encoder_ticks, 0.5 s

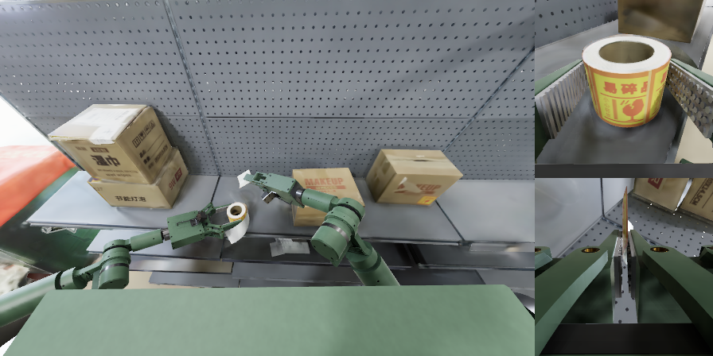R joints 113 -115 45 100 -3 -65 69, 528 72 152, 62 69 -38, -6 52 85, 3. L joints -82 -45 141 -128 -25 11 6, 459 129 38, 46 -85 -26, -88 -48 0, 67. Torso joints 353. Base. Head 0 49. Camera 111 1 609, 67 1 -74, -1 -100 -2
3331,738,2555,3181,2016,1307,2836,3,1118,1538,3653,594,1764,2171,2115,67,353,0,0,2048,2048,2602

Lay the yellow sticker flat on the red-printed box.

3521,846,2545,3267,2195,1119,2633,0,1118,1538,3657,602,1763,2163,2119,62,353,0,0,2048,2048,2601
